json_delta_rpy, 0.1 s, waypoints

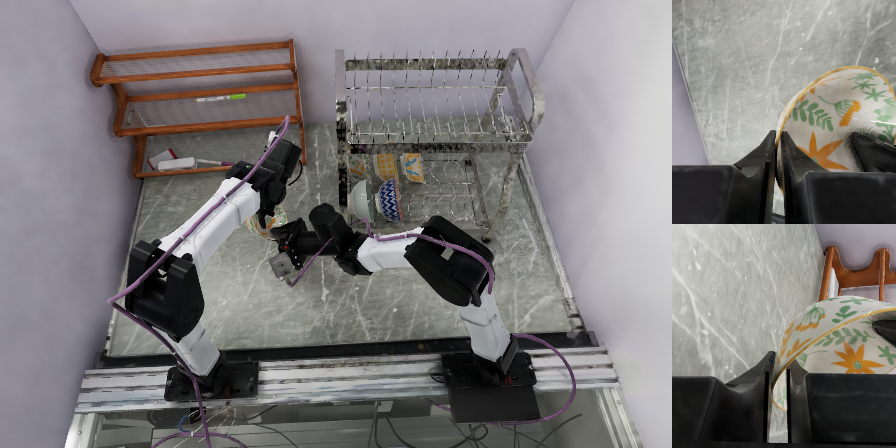R 323 168 100, 19 93 -32, 41 22 88, 10. L 362 216 174, 55 32 -77, -15 -87 -47, 5. Camera -162 33 973, 50 -2 -86, -4 -100 -1

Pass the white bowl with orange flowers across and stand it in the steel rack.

{"right": {"position": {"x": -0.9, "y": -2.4, "z": -5.0}, "rotation": {"roll": -0.9, "pitch": -0.1, "yaw": 0.2}, "grip": 0.04}, "left": {"position": {"x": -0.6, "y": 0.7, "z": -0.2}, "rotation": {"roll": 0.0, "pitch": -0.1, "yaw": 0.2}, "grip": 0.00}}
